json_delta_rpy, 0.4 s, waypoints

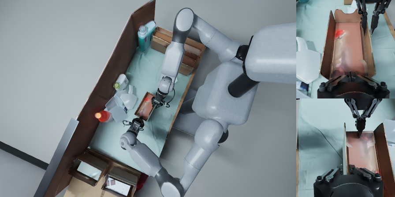R 308 175 176, 4 44 -90, 100 -9 0, 15. L 368 270 148, -4 -58 -82, -100 8 -1, 0. Camera 311 287 1270, 6 -15 -99, -92 -39 0

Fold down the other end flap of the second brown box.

{"right": {"position": {"x": 30.4, "y": -99.7, "z": 39.4}, "rotation": {"roll": 7.5, "pitch": -0.8, "yaw": 0.1}, "grip": 0.00}, "left": {"position": {"x": 0.1, "y": 0.0, "z": -0.1}}}
